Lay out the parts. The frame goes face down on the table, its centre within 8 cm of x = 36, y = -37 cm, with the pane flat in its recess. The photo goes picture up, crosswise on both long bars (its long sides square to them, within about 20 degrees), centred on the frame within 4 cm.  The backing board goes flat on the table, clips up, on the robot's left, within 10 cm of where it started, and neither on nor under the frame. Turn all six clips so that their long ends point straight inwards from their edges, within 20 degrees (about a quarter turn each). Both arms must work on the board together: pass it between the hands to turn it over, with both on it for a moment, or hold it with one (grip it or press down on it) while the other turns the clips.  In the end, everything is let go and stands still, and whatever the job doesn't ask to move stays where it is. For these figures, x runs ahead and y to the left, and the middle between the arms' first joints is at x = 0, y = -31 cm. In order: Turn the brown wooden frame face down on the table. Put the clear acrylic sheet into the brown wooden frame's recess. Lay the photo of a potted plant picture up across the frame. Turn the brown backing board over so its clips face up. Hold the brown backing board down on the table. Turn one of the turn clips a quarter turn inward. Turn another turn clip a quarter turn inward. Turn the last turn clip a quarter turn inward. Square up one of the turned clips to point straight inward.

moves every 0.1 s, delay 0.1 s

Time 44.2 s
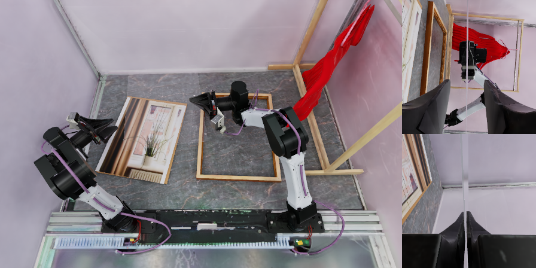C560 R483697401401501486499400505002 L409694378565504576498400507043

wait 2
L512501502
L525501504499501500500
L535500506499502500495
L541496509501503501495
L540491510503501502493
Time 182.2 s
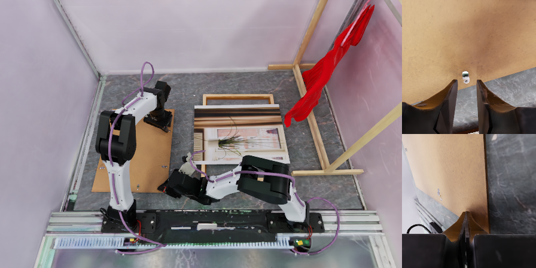C560 R450735328432557547559580488000 L453734394486598513537493592025

R505508500500500496500
R505508499500500496500
R505508499500500496500
R505508499500500496500 L500502500500494500500
R505508500500500496500 L499506499500487500500
R505508500500500496500 L499509499500488500500
R505508500500500496500 L499512498500490500500
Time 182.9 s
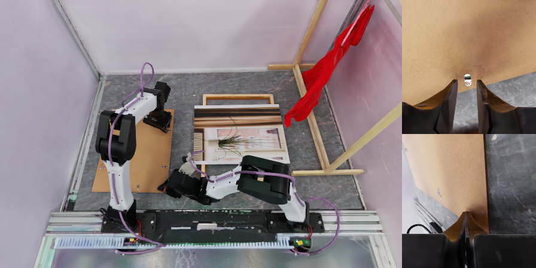C560 R450735328432557547559580488000 L452735394485598512535494594025

R505508499500500496500 L500513499500493500500
R505508499500500496500 L500513500501495500500
R505508499500500496500 L500517499501495500500
R505508500500500496500 L500520499501496500500
R505508500500500496500 L500520499500496500488
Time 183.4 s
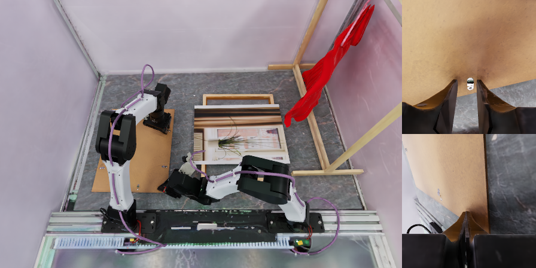C560 R450735328432557547559580488000 L452736393484598512531493595025

R505508500500500496500 L501521500499496500488
R505508499500500496500 L501518501499496500486
R505508499500500496500 L501516501499497500493
R505508499500500496500 L501513500499491500493
R505508500500500496500 L501509498498486500500
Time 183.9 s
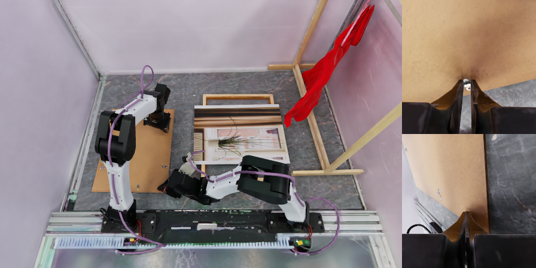C560 R450735328432557547559580488000 L452736393484598513530492595010

R505508500500500496500 L501509498498481500500
R505508500500500496500 L501510497498478500500
R505508499500500496500 L501509496498477500500
R505508499500500496500 L500509496498476500500
R505508499500500496500 L500507497498481501500
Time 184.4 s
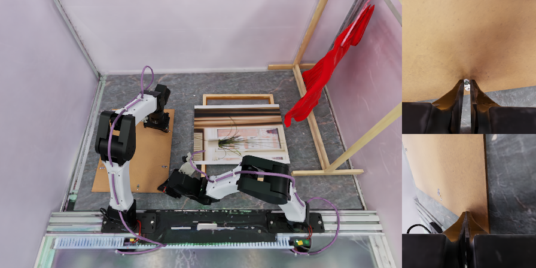C560 R450735328432557547559580488000 L451736393483598510512492599009

R505508500500500496500 L500505498498487501500
R505508500500500496500 L500501499498491501513
R505508500500500496500 L500498500498494501513
R505508500500500496500 L500489501499496501511
R505508499500500496500 L501481498498497501500
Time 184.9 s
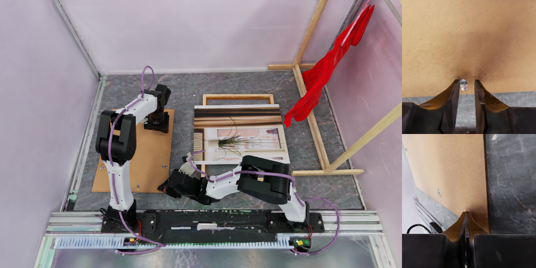C560 R450735328432557547559580488000 L451736393482598508501492600020

R505490499500500496500 L501465498498497501500
R505473499500500496500 L502451500
R511454500500500496500 L500440497501499501500
R512435499 L498435491501502502500
R511435500504491500500 L491447479503509504500
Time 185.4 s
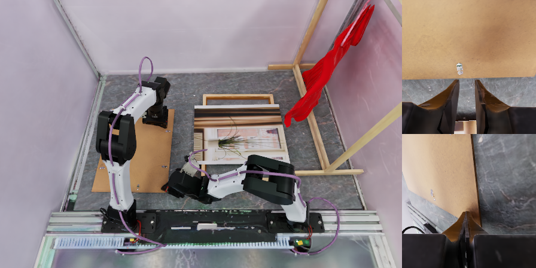C560 R455735327439564547566573486000 L451726394481598506500494600021

R506435502508484505500 L486456473506516506500
R504442505511478506500 L482466468508522507506
R505453501512474505500 L481475469509526508506
R506458497513471504500 L482481476510528508507
R503455494513469505500 L482484480511529509500
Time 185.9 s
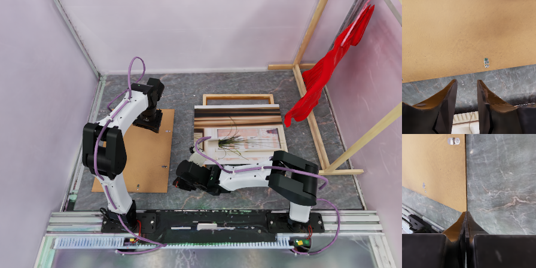C560 R468728330443570543578562503000 L444716381475596513523492597027

R502451495514468507500 L482484482512529509500
R501449496514468507500 L482482483513529509500
R502451497514467507500 L482481484513529508505
R503453497514467507500 L481482485513528508505
R504455497514467507500 L480483485513528509506
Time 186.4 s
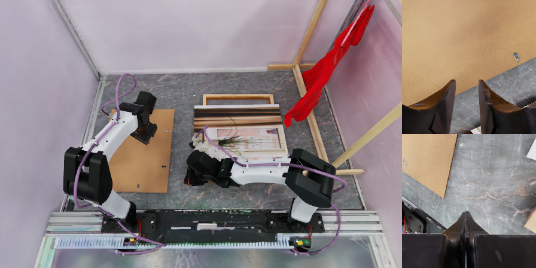C560 R477725330440572534580552530000 L439714370474592528552489585031

R505457496515467506500 L480485485513528509500
R506458496515467506500 L481485485513529509505
R507459496515467506500 L482484485512529509500
R509461498515467506514 L484485485512530508505
R510463499515467506508 L486486484511530508500
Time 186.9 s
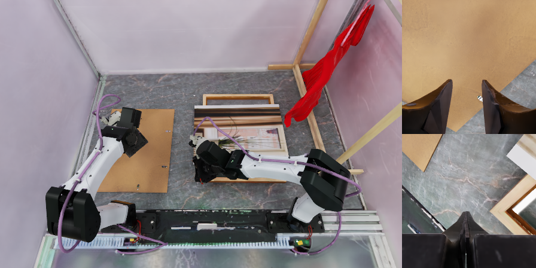C560 R487722330440577522571539558000 L430712360476586545577489563038

R510465499515467507513 L487487483511531507505
R511468499515467507500 L488487483511532508500
R512470499515467507512 L495489492509525505500
R513471500515467506508 L503491500507518503500
R513472501515467506513 L509493507504512500500
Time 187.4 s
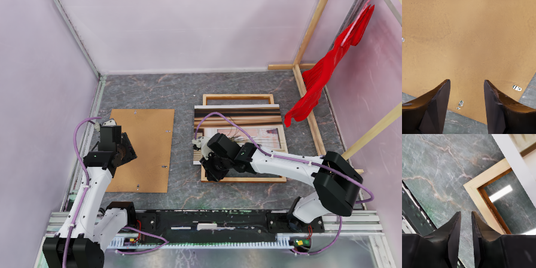C560 R500722331443581512553525581018 L423709350482579558592492539043

R513473501515467507508 L509495508504508498500
R513475502515468507513 L508495508504506498500
R513476502515468507508 L508494509505505497500
R502475502513474509506 L506493508505503497500
R498478502512476510507 L505494506504502498500
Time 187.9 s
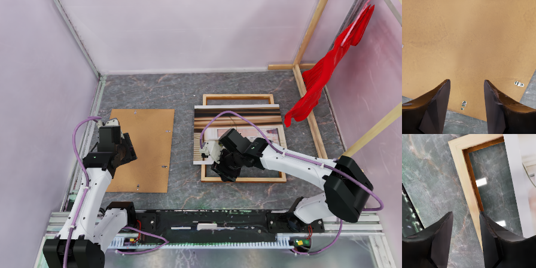C560 R514722331450586504527511595035 L424709351486579559595493532043

R495479503511478511507 L503496504
R495481504510481511505 L501497502
R489483505508485513500 L499498501
R482484505507489515500
R477486504505491516500
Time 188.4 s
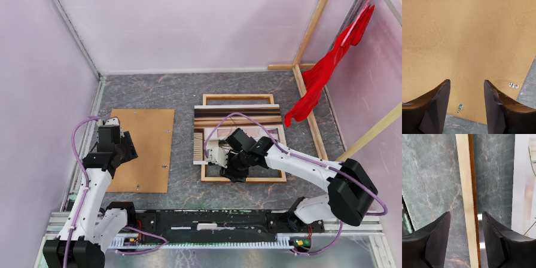C560 R522724331455589500510505599042 L425708352488578562595491530043

R475485506505493517500
R472484508506494518500
R470484510506495518500
R469483510506496518500
R468480511506496518500
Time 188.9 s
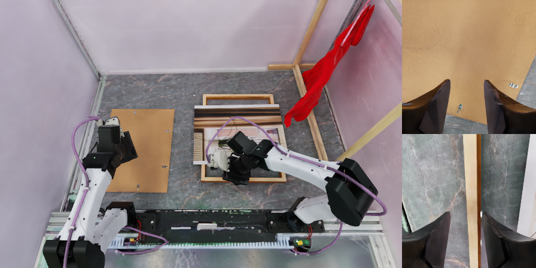C560 R524727329457590498506505600042 L425708352488578562595491530043

R469479511505496518500
R469479510505496518500
R470479510505496517500
R470479509505496517500
R470478509504496517500
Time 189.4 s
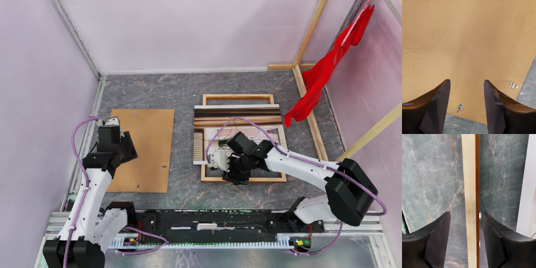C560 R523727330455589499505504600042 L425708352488578562595491530043

R471479509504497517500
R475480508504497515500
R479482508504498512500
R485486506503499509500
R490491505502499505500
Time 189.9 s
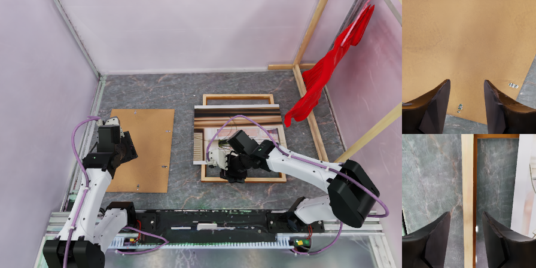C560 R518724331446584499502502600042 L425708352488578562595491530043

R495495504
R498497503
R499498503
hold
hold
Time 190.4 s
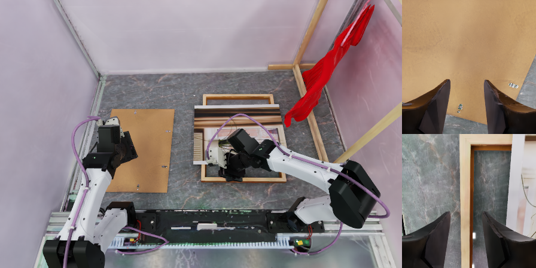C560 R515722332442581500501501600042 L425708352488578562595491530043

R502502500
R503503499
R503503499
R502503499
R502503499
R502503499
R502503499
R502503499
R502503499
R503515498
R503528496
R502534496500501498493
R503535496500501498493
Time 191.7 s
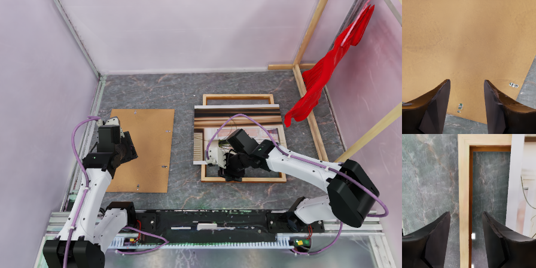C560 R516725332443582500502501600041 L425708352488578562595491530043

R500522500501501500482
R497512501502501502487
R497507501502501502478
R499506499501501501487
R500507497500501500491
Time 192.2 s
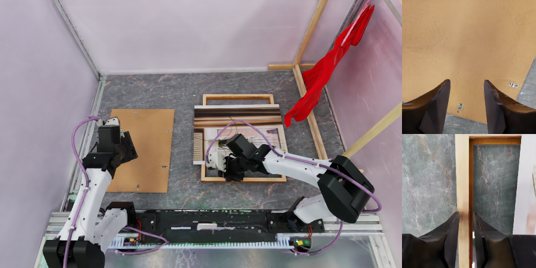C560 R516731332443582501502500600010 L425708352488578562595491530043

R502507496
R502508496
R502507495
R503507495
R503507495
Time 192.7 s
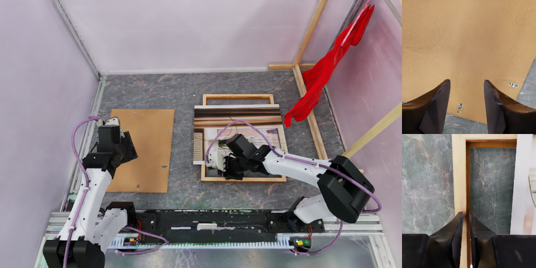C560 R515731333442581502503499600010 L425708352488578562595491530043

R504507494
R504507494
R504507494
R501507494
R499507493
R493507492
R489507491
R486507491498500498500
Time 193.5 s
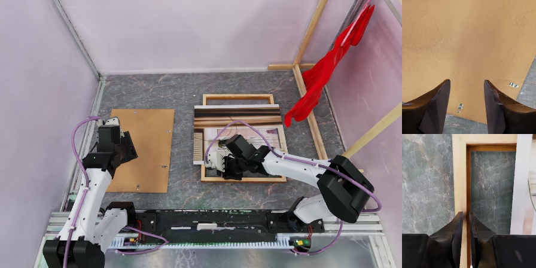C560 R514731333441581503502498600010 L425708352488578562595491530043

R485507492497501498500
R487507492497501497500
R490507493497501497500
R496507493497501496514
R500507494497501496514
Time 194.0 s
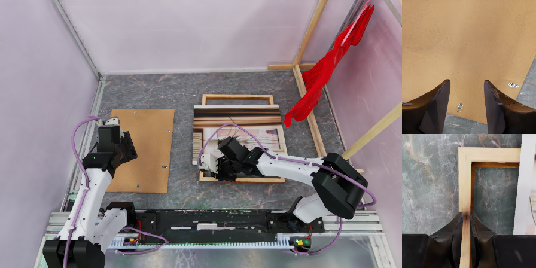C560 R508731332440580503502497600012 L425708352488578562595491530043

R502507494496501496511
R503508492495501496500
R503507491495500496500
R503507491495500496500
R503502491496500496512
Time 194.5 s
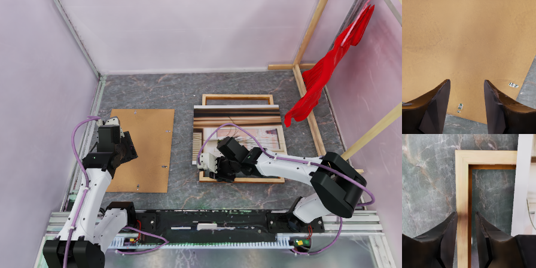C560 R507731332440580504503497600024 L425708352488578562595491530043

R503498491496500496512
R503482491495500496517
R501465494497500498509
R503443496499501500506
R507429494
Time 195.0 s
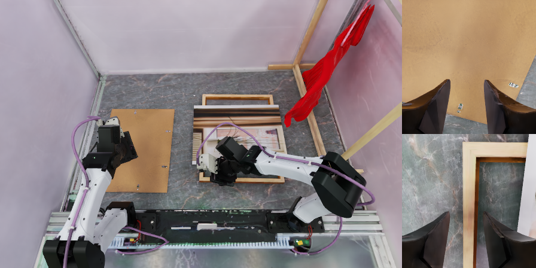C560 R509727331444583501502500600043 L425708352488578562595491530043

R517434490
R524447488
R523471489496500498500
R517486491496500497500
R509491495497499499500
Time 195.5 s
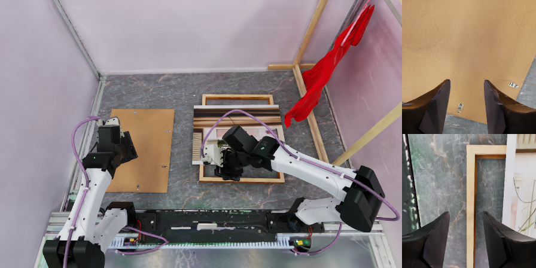C560 R513710329443582503503499600043 L425708352488578562595491530043

R502490496
R499489498
R498488499500499503500
R498488500500499503500
R498490501
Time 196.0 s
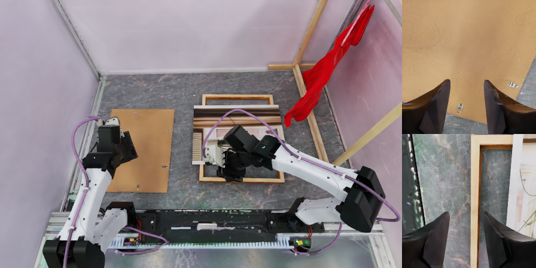C560 R515710328445583501503501600043 L425708352488578562595491530043

R499494500
hold
hold
hold
hold
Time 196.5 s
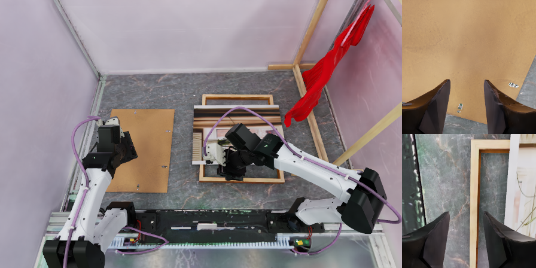C560 R514707328443582500502501600043 L425708352488578562595491530043

hold
hold
hold
hold
hold
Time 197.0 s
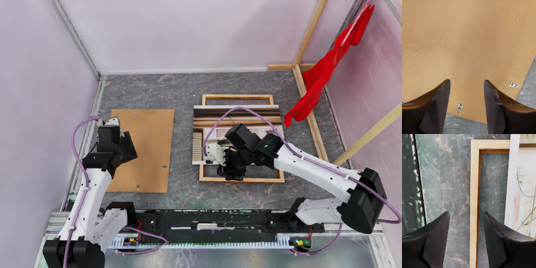C560 R514707328443582500502501600043 L425708352488578562595491530043

hold
hold
hold
hold
hold
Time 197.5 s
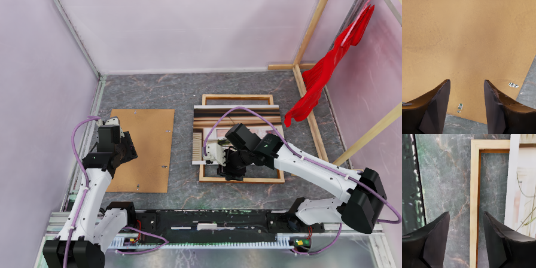C560 R514707328443582500502501600043 L425708352488578562595491530043

done
